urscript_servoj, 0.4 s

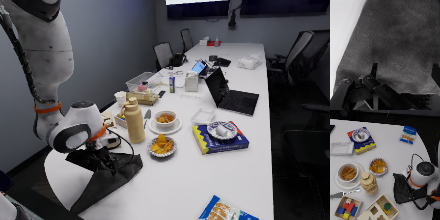R joints 6 33 9 -157 24 192 -11, 333 62 31, 0 1 -100, 0 100 1, 80. Camera 22 -399 620, 77 38 -52, 41 -91 -6
servoj([0.1057, 0.5791, 0.1591, -2.7336, 0.4223, 3.3440, -0.1946])
rq_move(21)

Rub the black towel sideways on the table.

servoj([0.1089, 0.5942, 0.1531, -2.7248, 0.4338, 3.3485, -0.2019])
